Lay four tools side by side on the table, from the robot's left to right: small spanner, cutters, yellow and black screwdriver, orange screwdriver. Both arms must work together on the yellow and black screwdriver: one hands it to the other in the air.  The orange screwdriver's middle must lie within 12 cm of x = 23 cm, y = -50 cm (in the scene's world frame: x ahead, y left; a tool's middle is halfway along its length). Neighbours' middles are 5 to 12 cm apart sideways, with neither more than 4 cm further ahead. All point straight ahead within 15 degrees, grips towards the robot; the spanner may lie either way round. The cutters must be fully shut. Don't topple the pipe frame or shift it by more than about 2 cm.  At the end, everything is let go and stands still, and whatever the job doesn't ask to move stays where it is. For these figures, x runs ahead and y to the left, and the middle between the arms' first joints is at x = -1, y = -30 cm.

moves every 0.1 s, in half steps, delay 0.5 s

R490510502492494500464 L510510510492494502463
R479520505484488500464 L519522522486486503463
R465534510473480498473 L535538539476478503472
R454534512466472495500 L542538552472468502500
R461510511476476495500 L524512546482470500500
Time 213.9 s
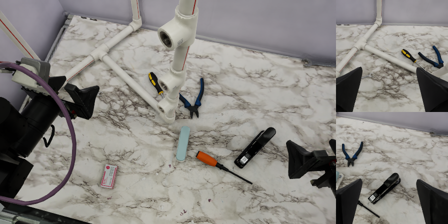C568 R574623286491526596600502509089 L446624319534514593594488468089

R459510507476474493500 L520510547481466498500
R458518503474472493500 L519516547479462496500
R462512504478474495500 L518508543483468496500
R460520503476472493500 L528522543478468495500
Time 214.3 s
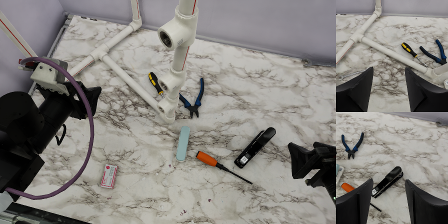C568 R571630287486539591599505513053 L453632322529527592596488473052

R457524499474472491500 L525532542474464495500
R461514500480474492500 L523520540480468494500
R459518501477472491500 L532528542478468493500
R461524498475472489500 L529540537476466491500
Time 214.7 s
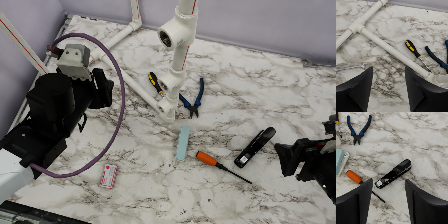C568 R567634288478550584597505522053 L457637328518537591598487486052

R463516500479474490500 L524526536480468492500
R459522501477472489500 L531536538477468491500
R462526496475472487500 L530544534476468491500
R469520499479476488500 L528534533479470490500
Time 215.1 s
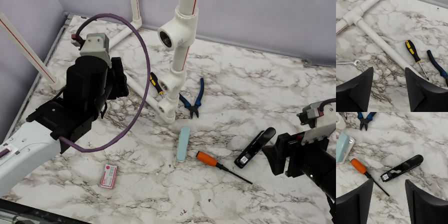C568 R561640288470563572594507533053 L463644335506550587599486501052

R467526497477476487500 L530544534477468489500
R469530490476474483500 L531550530473468490500
R470522494478476484500 L529540530477470489500
R470528494478474482500 L531548530477470489500
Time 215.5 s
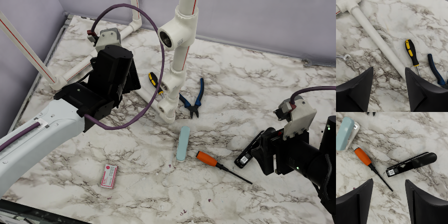C568 R555646288465573558589508544053 L468651342497560580597483516052

R472532492475474481500 L529558522473470488500
R474528491480476482500 L530548524477472487500
R469536488475474481500 L529546520479474486500
R466542485473470477500 L523544509477478489500
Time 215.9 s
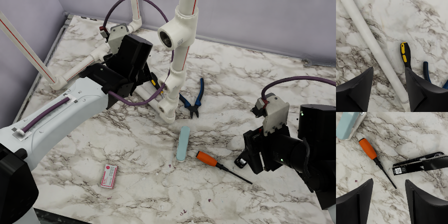C568 R549652288463582544584509554053 L475659350491569572593480531052

R462546486470468474500 L513524503484484491500
R462550484471466472500 L505512497489490494500
R475536481476474477500 L495502487491494498500
R484526483481478480500 L496494493496496499500
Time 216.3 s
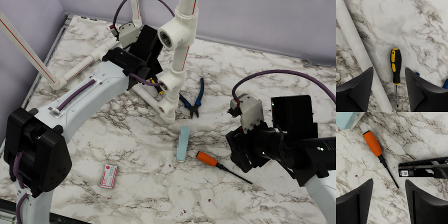C568 R545657287465589531579510561053 L479667355487576564588479543052

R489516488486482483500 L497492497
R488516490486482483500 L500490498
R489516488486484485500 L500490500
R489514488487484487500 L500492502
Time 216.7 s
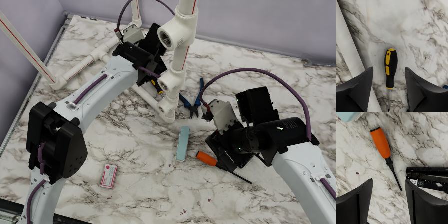C568 R538666286472595513570511571053 L482672356486580558584479550052

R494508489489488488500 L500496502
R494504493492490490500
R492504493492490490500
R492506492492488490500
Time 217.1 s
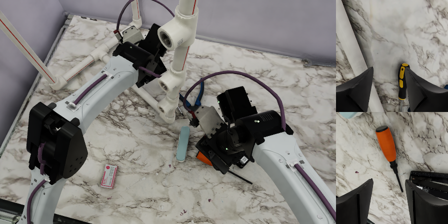C568 R535671284480598503564511576053 L482672355485581556584480551052

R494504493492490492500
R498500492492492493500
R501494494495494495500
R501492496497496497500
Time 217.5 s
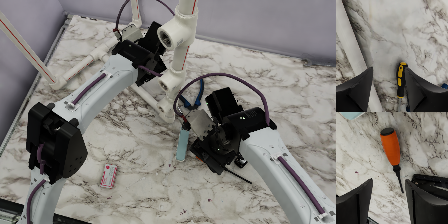C568 R534673283484599498561511579053 L482671355485581557583479551052

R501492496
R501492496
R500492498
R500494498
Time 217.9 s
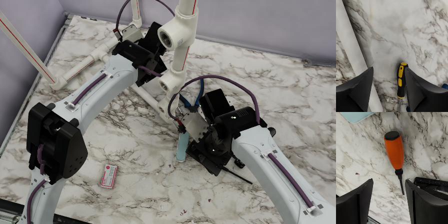C568 R533675283487599496559511580053 L482671355485581556583479551052

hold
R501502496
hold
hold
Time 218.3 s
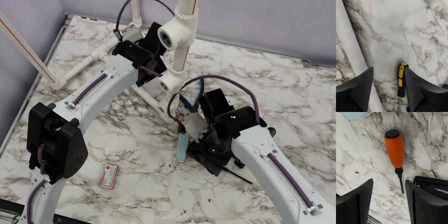C568 R533674283488599495558511581053 L482671355485581556583480551052

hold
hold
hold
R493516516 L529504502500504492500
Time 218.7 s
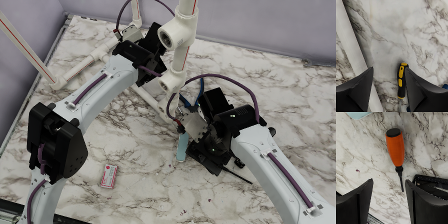C568 R533673282488599494557511581053 L482671355485581556583480551052

R486530532 L556506502500508482500
R487542534 L568522503499510478500
R488542527 L570532501499510478500
R492534518 L563536498500510480500
R493518516507500503500 L547526500501506485500
R496524511 L531526499502504489500
R499530504 L516532497
R500534500 L509540494
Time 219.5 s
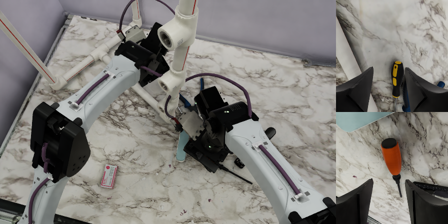C568 R532678284489599492557513581053 L486673356491582556583475549052

R502532498 L506534490
R502530498 L507528492
R502528498 L507528494
R502528498 L505528493
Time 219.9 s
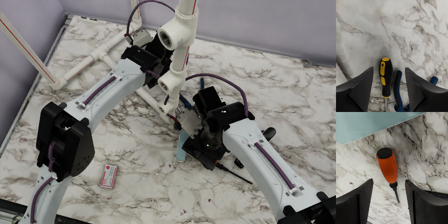C568 R531681287488599495557511581053 L492676357499582557583469546052

R501528496 L504530491
R502530498 L504534491
R503524495 L504528491
R503520495 L504522491
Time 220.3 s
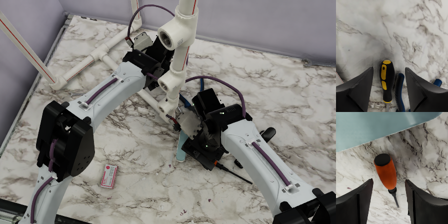C568 R531684287488599495557511581053 L493679357499582557583468546052

R503516495 L504520489
R503514495 L502518489
R503514495 L502518489
R503514495 L501518487
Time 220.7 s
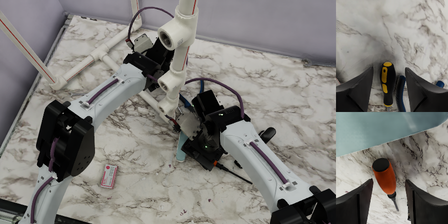C568 R531686287488599495557511581053 L493681357500582558583468546052

R503514495 L501518487
R503514495 L501518487
R503514495 L501518487
R503514495 L500510484
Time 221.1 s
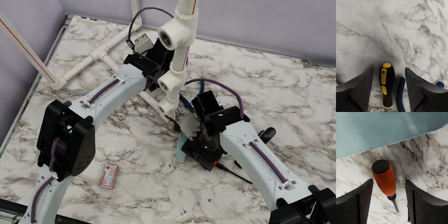C568 R531686287488599495557511581053 L493681357500581558583467546052

R503514495 L502502481
R503514495 L502504481
R503514495 L502504483
R503514495498500500460 L502510483494500501460
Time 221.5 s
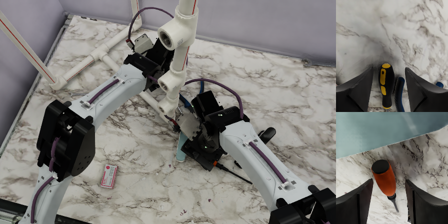C568 R531686287488599495557511581053 L493681357500581558583467546052

R503514495498500500460 L502516481494500501460
R503512493498500502460 L502514483494500501460
R503512493497500503474 L501512485496500501477
R500492492497500503474 L499500486497500503477
R500474492496500501474 L497490486495502503477
R502452483 L490476492495502503490
R505430478 L485462495495502503490
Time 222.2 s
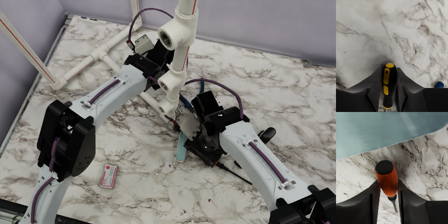C568 R531686287489599495557510582027 L493682357500581558582467546024

R509416476 L478450503
R506404480 L474436514
R501408494510500506490 L475440518
R497418503512500508490 L473452516
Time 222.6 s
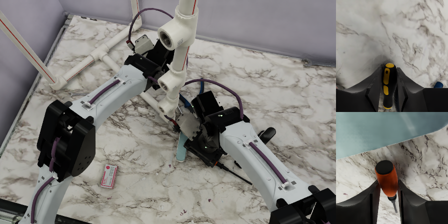C568 R531686287489599495557510582027 L493682357500581558582467546025

R495436507510500506490 L474464512
R495448507508500507490 L479470507
R495450507508500507490 L485470507
R496452509508500507490 L487474507
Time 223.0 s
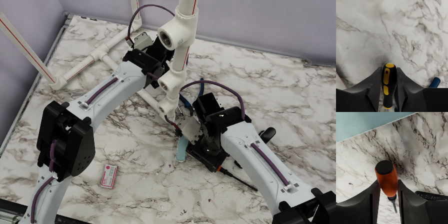C568 R533682282491599490557514581027 L493676357500582557582467547024

R493456508510500506490 L489480505
R495464505507500505490 L489486505
R497480503 L489486505
L489486506
